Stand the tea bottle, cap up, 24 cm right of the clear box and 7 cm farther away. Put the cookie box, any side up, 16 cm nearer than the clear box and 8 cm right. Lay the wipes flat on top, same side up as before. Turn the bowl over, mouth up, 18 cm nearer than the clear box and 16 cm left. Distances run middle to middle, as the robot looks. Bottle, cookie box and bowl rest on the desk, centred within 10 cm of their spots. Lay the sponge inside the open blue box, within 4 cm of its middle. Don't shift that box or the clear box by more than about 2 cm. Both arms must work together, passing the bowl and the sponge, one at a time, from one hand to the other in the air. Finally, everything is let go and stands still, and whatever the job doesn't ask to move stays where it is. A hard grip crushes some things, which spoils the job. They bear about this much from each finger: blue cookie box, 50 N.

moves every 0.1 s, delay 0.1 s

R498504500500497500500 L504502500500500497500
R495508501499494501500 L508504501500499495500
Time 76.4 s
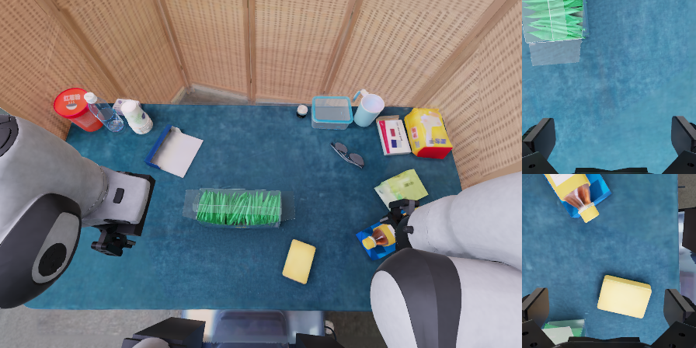C568 R567636265500600503489503401085e555552145 L442637276500600499490499401085e429552159

R490518502499487501500 L518508501499498488500
R485528503498481502500 L526513501499498482500
R481537504498476503500 L532518501498498478500
R480542505498474504500 L535522501498498476500
R480544506498474504500 L535523498498498475500
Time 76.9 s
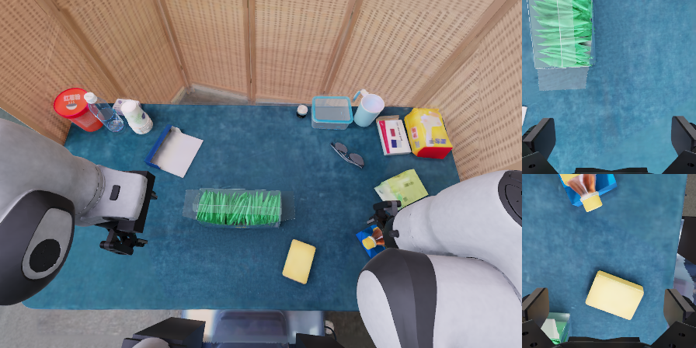C568 R562643265499600500510500400085e557551148 L450639277520598500493501400085e427552160

R480544506498473504500 L534522496498498474500
R479543506497473505500 L530521492498498474500
R479542506497473505500 L527519488499498474500
R479542506497473505500 L523517484499498475500
R479542506498473505500 L520515481499498476500
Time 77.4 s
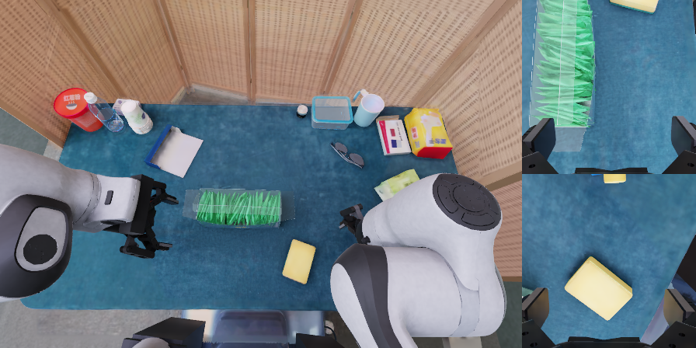C568 R555656267496600496542498409085e561547158 L460645275549587499498500400085e421551162

R479543506498473505500 L515511482500498481500
R479543505498473504500 L512507484501499485500
R479543505497474504500 L510503489502499491500
R479543505497474504500 L508501493502500494500
R479543506497474504500 L507500495502500496500
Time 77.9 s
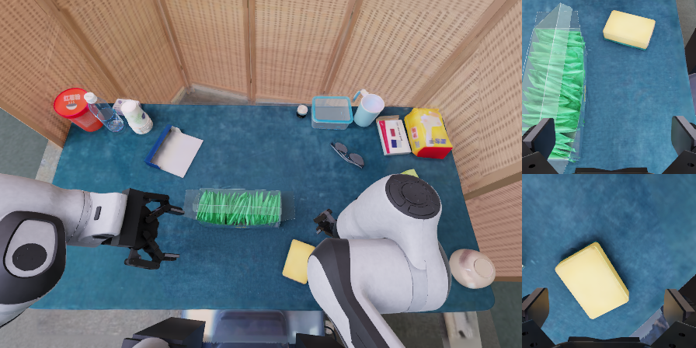C568 R547670268494599491569497428085e561545172 L462647271562578499500499400085e418552161

R480543506497473504500 L507500497501501497500
R481543507497473504500 L506501497e500501498
R481544508497473504500 L506502497e501500499
R484545508498478504500 L505502497
R487543507498483503500 L503502498
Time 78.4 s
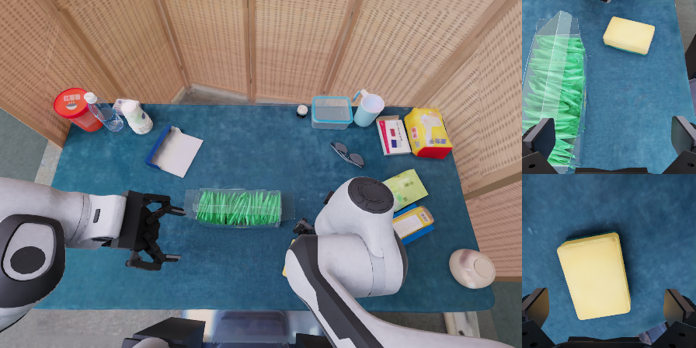C568 R540683268494599486589499454085e558545187 L464647270564577499499500400085e417553160

R491540505499487502500 L501501499
R493534505499490501500
R494528504499492501500
R495523504500494501500
R496520504500496501500
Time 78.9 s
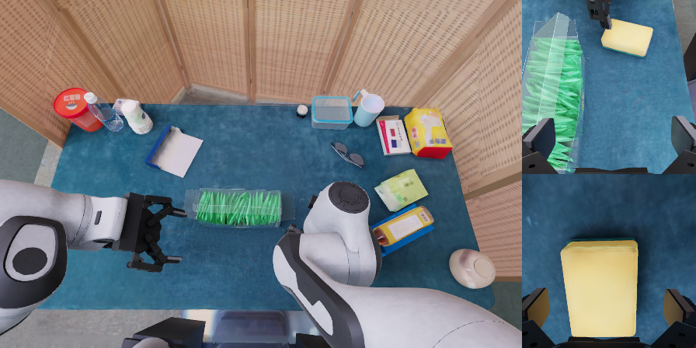C568 R538694268495598483594499465085e554546198 L464648270565576499499500400085e417553160

R497518503
R497516502
R497516502
R497516502 Le507499499
R497514502 Le508499499
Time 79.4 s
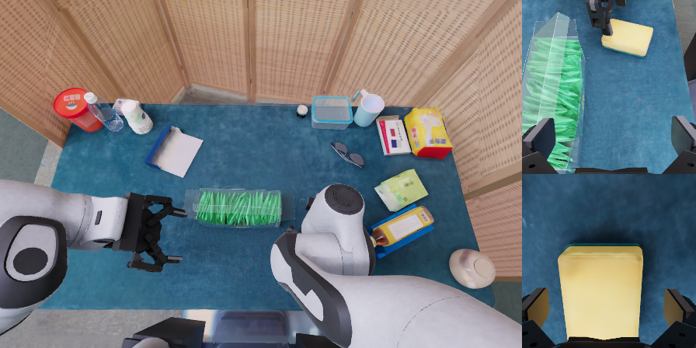C568 R537698268495598483594499466085e553547203 L464647270565576499499500400085e418553160

R497511502
R497508502 L497501500
R496506503 L498501499
R496506503
R497505502 L500501498
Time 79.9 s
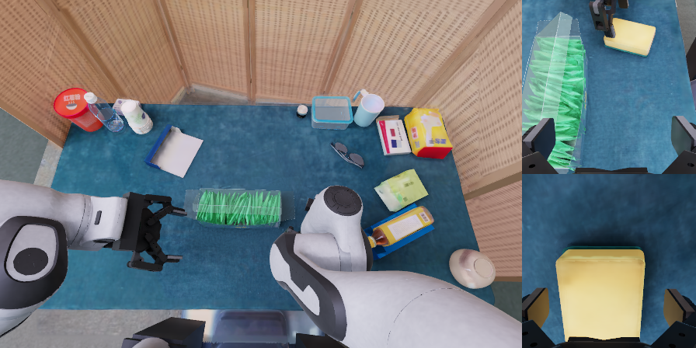C568 R537700268495598483594499467085e552548205 L464647270564577500499501400085e419553159

R498504501 L501501498
R500503500 L501501498
hold
hold
hold
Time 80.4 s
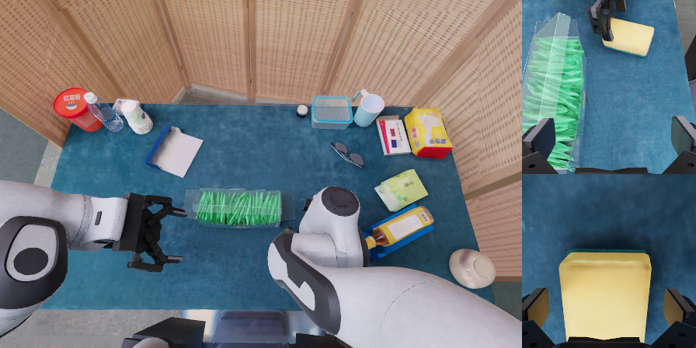C568 R537701268495598483594500467085e551549206 L464648270564576499499500400085e419553159

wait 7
R500505499
R499511499
R499517498
R498522496
R498525495
R498525495
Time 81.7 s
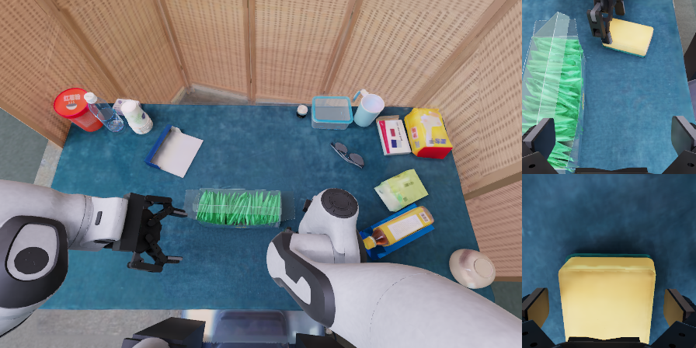C568 R536705268494598484594500467085e550550209 L464648270564576499499500400085e419553160

R499519497
R500513498
R500507500500499500460
R500503501500499500460
R499502501500500500460
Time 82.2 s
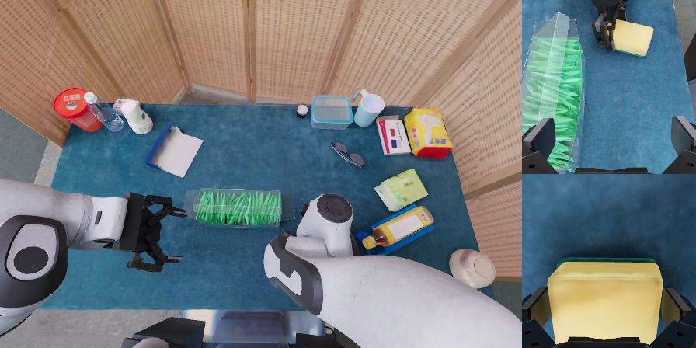C568 R536709267494598483594500467072e548552213 L464648270564576499499500400085e419552160

R499502501500500500460
R500502501500500500460
R500502500500500500460
R501502500500500500460
R501502500500500500460
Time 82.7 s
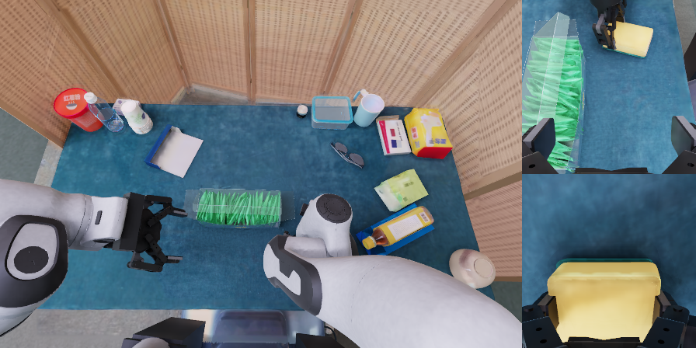C568 R536710267494599484595500467060e548552213 L464648270564576499499500400085e419552160

hold
hold
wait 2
R500488500
R500475499
R497461499500503500490
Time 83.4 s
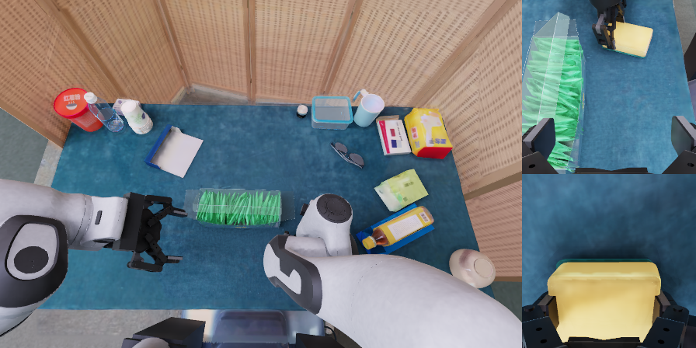C568 R536709268494599484595500468060e549551212 L464648270564576499499500400085e419552160

R495448497499506500490
R494439496499509500490
R497447494499508500490 Le506499499
R492449493499513499490 Le507499499
R488451492499519498490
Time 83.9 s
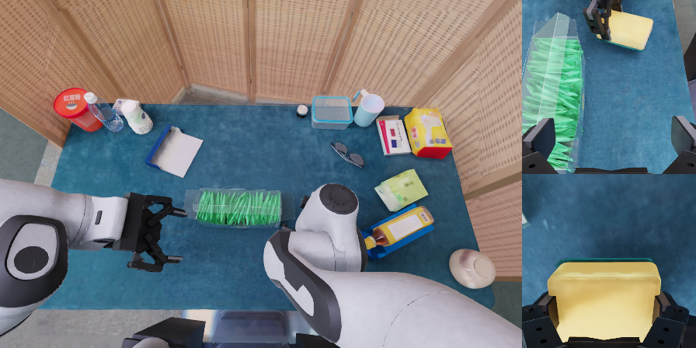C568 R532695270491598485592502461060e552547201 L464647270565576499499500400085e420552160

R489461490499517498490
R484464491499520498490
R479467491498523498490
R475468490498527498490
R471468491498529499490
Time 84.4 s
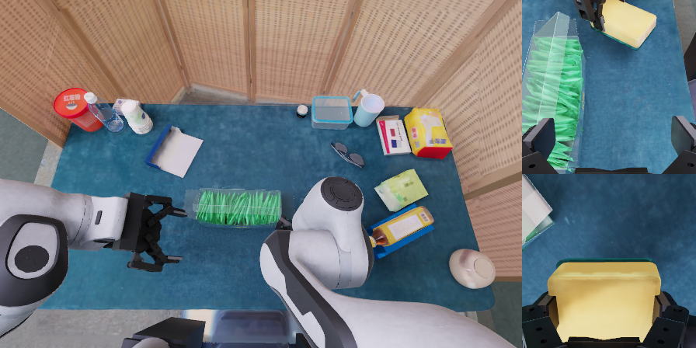C568 R527685270489599488579501439060e555545192 L464648270564576499499500400085e421552160

R469467492498530500490
R469467492498530500490
R470467492498530500490
R470467492498530500490
R470467491498530500490
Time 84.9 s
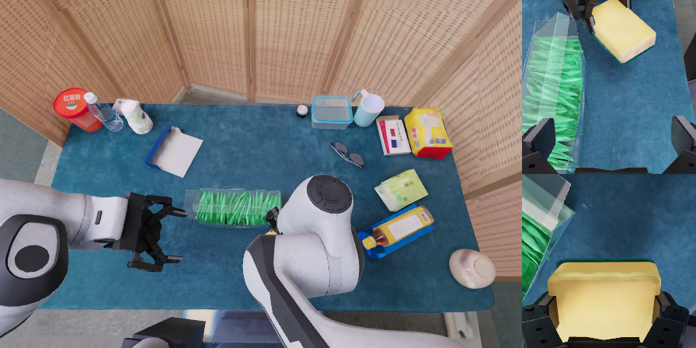C568 R516676272485599493553502415060e555544185 L464648270564576499499500400085e421552160

R470467491498530500490 Le506500499
R470468491498530500490 L507500500e506499499
R471468491498530500490 L514500500
R471468491498527500490 L519501500
R474469490498523500490 L519501500
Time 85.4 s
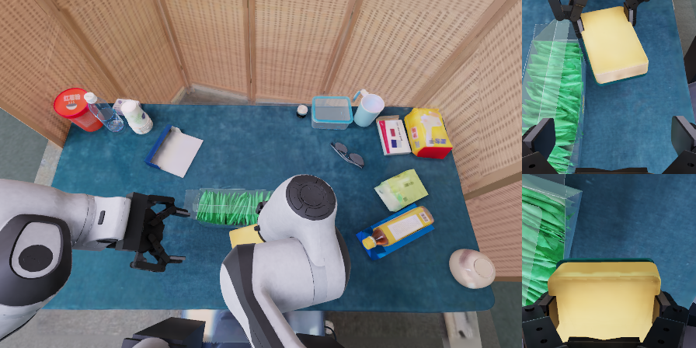C568 R505668273483598498521502402060e555544180 L467647270565576499498500400085e423552160

R477472490498519500490 L517502501
R481475490497516500490 L516502502
R489481490497512500490 L511502503
R491483490497508499490 L510502503
R493485490498506499490 L509502504501497501500
